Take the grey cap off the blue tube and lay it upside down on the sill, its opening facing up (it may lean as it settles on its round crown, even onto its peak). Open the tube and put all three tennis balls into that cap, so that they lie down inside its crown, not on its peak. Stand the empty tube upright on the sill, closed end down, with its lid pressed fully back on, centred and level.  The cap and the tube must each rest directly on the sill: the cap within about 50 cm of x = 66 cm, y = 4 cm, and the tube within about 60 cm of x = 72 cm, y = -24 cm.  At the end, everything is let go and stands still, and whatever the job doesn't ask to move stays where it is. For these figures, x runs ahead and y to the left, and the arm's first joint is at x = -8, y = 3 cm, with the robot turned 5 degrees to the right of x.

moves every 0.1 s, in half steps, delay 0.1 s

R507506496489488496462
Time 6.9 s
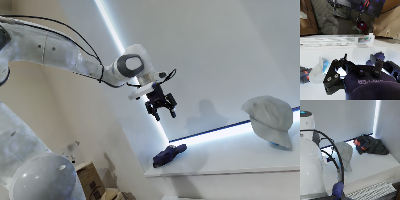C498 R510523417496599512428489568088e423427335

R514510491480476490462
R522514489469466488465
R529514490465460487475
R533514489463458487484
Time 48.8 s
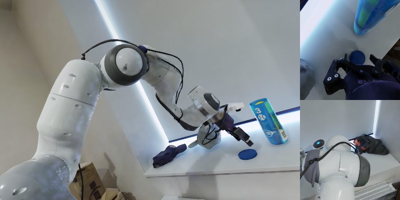C498 R583586425537593496493499400087e489463362

R524436489488514449500
R526450489490514449500
R531456492490514449500
R533458493491514447500
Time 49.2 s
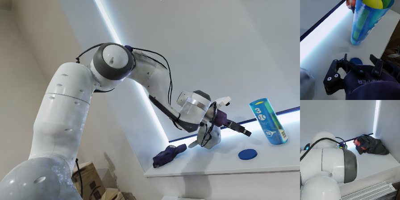C498 R588579424560579488486495401087e481458370

R533458493491514447500
R535458493489516445500
R536462495489516445500
R532470498489516447500
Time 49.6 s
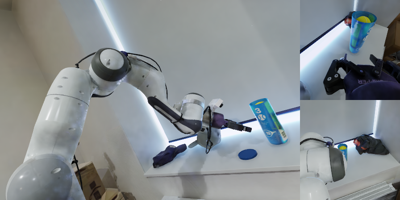C498 R592574423578560482480496402087e477459377

R529480500491512457500
R529484500491512457500
R533482501491512455500
R531482504492510461500
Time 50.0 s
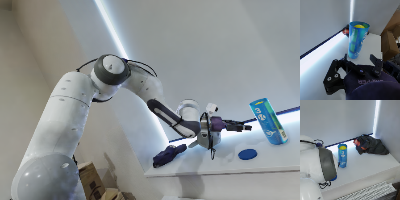C498 R594572422587542475474497404087e475462383

R532484508491510457500
R532482508490512451500
R528484507492510459500
R520490510494506473500
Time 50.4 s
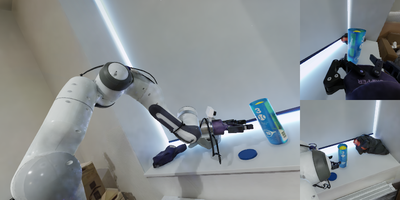C498 R596571421592524470469499405087e474467389

R517492511497504484500
R518486507498504488500
R517484503498504490500
R513486503498504492500
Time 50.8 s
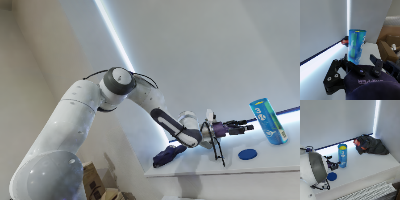C498 R597571422593520469468499405087e474470391

R509492504499502494500
R503498504
hold
hold
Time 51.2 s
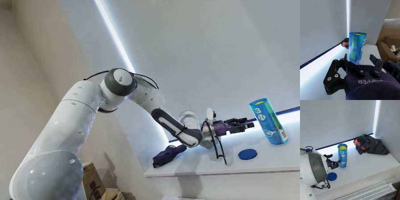C498 R599569423593517468468500405087e474471392

hold
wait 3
R527504494
R555508489
R577514486
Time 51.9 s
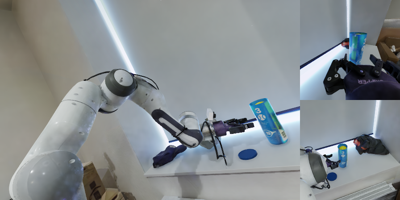C498 R600569423593516468467500406087e476473392

R569516488
R565522489
R556522495497496507500
R553520497497496507500
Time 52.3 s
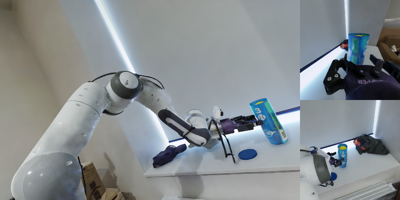C498 R609570419593515466465502406087e479477391

R541516500497494507500
R537514501495494507500
R533514501495494507500
R533512499495494507500
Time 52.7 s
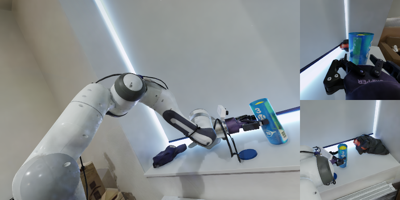C498 R613571418593515466465502406087e482480390

R531512500495494507500
R526512497495494507500
R521514494495496507500
R515512493495496507500
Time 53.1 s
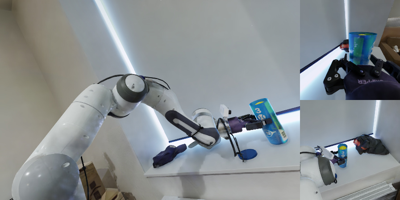C498 R616572417593515466465502406087e483482389

R511512494497494507500
R510510498497494507500
R510508500497494507500
R508508500497496507500
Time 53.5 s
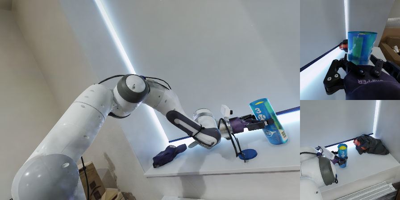C498 R616572416593515466465502406087e483482389

R508508500497496507500
R508508500497496507500
R506506501497496507500
R506504501497496505500
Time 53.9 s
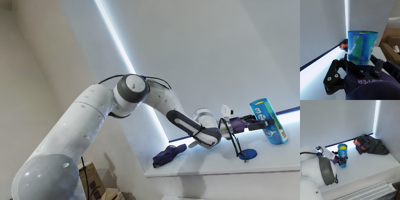C498 R617573416593517467467501406087e484482389

R504502501
hold
hold
hold
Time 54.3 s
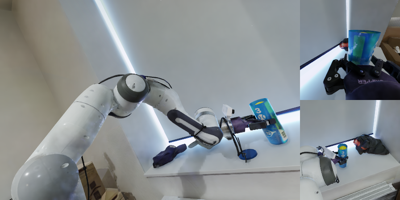C498 R617573416593517468468499405087e484482389

hold
R498500500502500500460
R498500500502500500460
R498500500502500500460
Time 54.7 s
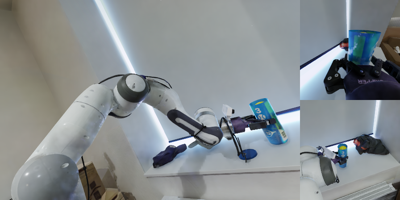C498 R617573416593518468468499405076e484482389

R498500500502502500460
R498500500502502500460
R498500500502502500460
hold
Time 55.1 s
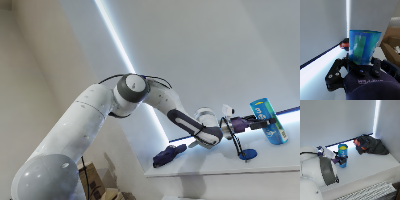C498 R617573417593518468468499405076e484482389

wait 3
R498488500
R498476498
R500450498
R499424494
R490384502500502502490
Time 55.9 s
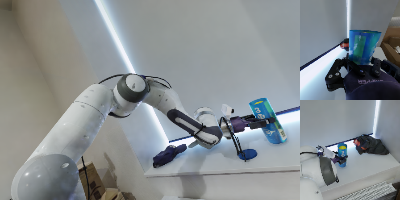C498 R618571418593517469468501405076e483480388

R479356506501502506490
R448358533505500515490
R416372558509498525490
R401402567512498528490
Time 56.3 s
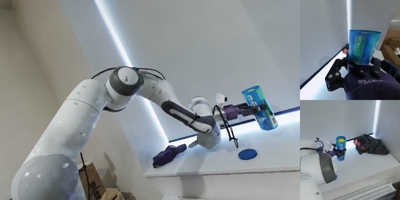C498 R617553424593521469468504405076e480471386

R399426564510498527490
R407446554509498525490
R428466529504498522490
R434468526504498522490
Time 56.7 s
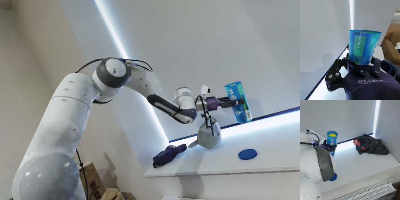C498 R605544437590533473468508406076e474461384

R435466530507498523490
R429462541509498525490
R439462533506498519490
R438462535508496521490
